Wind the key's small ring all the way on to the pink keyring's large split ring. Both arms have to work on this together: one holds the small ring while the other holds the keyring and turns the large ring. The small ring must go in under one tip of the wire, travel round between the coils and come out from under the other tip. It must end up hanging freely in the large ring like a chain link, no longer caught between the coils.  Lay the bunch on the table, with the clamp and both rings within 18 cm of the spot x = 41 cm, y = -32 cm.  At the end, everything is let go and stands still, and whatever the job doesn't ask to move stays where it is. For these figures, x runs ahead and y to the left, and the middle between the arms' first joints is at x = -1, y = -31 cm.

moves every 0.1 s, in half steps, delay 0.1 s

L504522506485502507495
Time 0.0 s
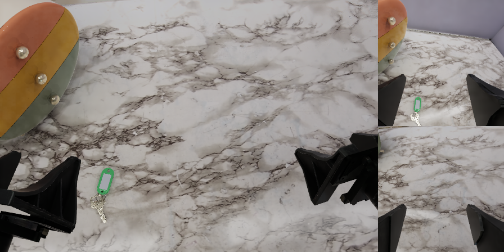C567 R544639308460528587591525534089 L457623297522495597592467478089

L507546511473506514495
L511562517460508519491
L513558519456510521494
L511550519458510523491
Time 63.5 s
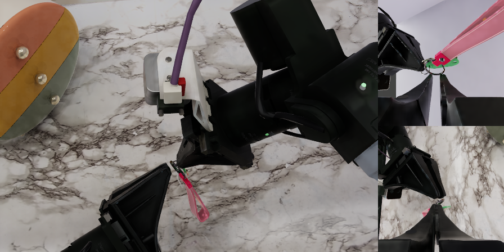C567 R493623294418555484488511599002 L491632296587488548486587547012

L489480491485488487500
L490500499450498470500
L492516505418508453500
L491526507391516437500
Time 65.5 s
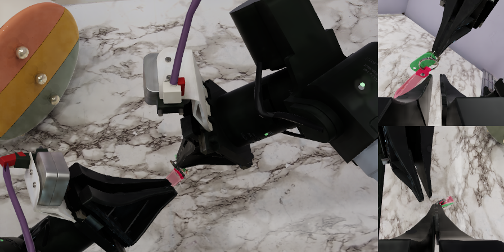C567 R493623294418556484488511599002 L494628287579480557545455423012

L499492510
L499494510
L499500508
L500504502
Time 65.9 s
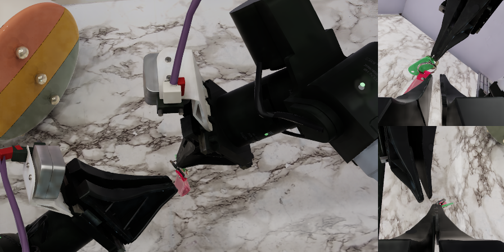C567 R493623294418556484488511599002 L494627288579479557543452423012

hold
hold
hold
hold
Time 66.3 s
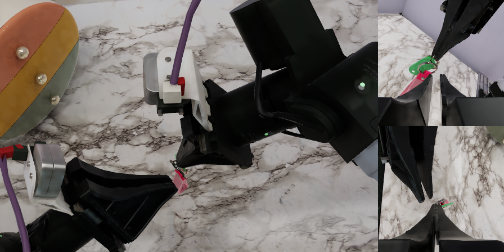C567 R493623294418556484488511599002 L494627288579479557543452423012

hold
hold
L506502504498498506500
L509500507495496510500
L513496509493494511500
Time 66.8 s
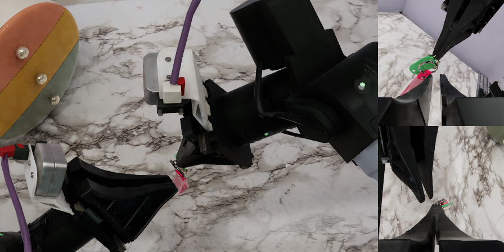C567 R493623294418556484488511599002 L494627289579481558543451424012

L511494507495494512500
L513494507497494510500
L511498509499496508500
L507500507500496506500
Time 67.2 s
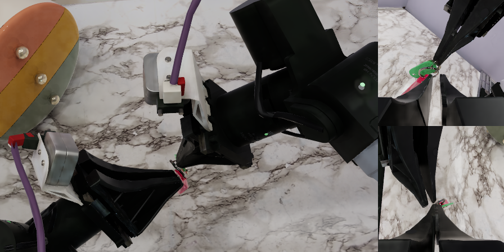C567 R493623294418556484488511599002 L496627290579486559547451426012

L506500502
L504502500
L504500500
L504498500
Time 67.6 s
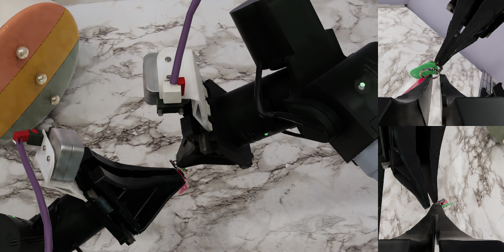C567 R493623294418556484488511599002 L496627291579488560548451427012

L504496500
L502496500
L502496500
L500496500
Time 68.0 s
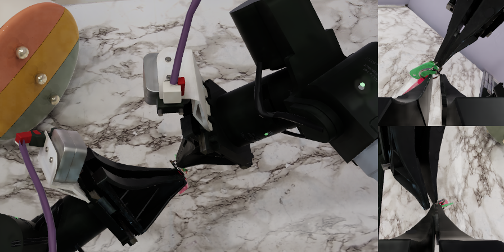C567 R493623294418556484488511599002 L497627291579488560549452427012

L500496500
L500496500
L500496500
hold
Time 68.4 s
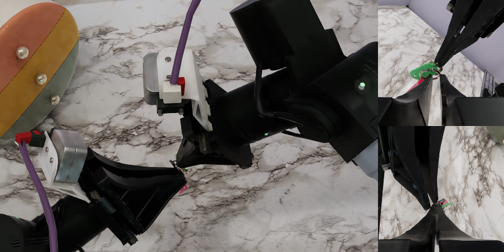C567 R493623294418555484488511599001 L497627291579488561549452427012

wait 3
L502498498
L506496498
L506496498
L508496501
L508498505
L507500507
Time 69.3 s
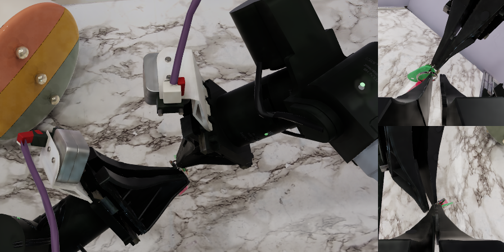C567 R493623294418555484488511599001 L497626291579488560548452427012

L505500506
L504504506
L502506506
L502506506
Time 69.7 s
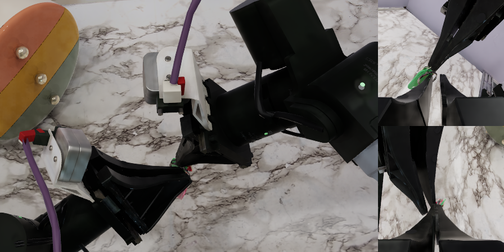C567 R492623295418555484488510599001 L498626291579487560548452426012

L502506506
L502506506
L502504506
L500502504
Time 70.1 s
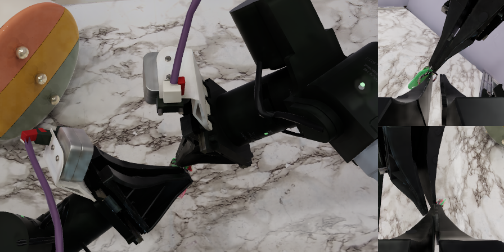C567 R492623295418555484488510599001 L498626291579488560548452427012

hold
hold
hold
hold
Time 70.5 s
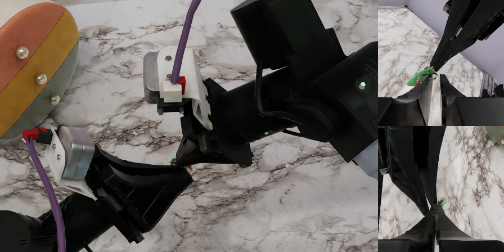C567 R492623295418555484488510599001 L498627291579488560549452427012

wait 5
R500502498501500490499
R500502498501500482499
R498502498502500474499
R496508498505500468499
R500514496504500472499
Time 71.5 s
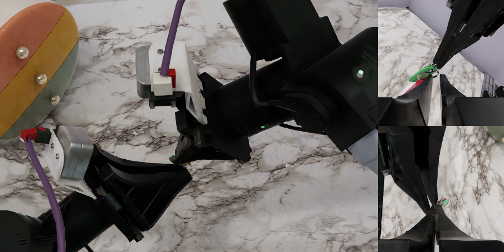C567 R492621295421559484488512599001 L498626292578488561549452428012

R506518496504500478499
R510518497503500486499
R506512500505500490499
R502508502504500494499
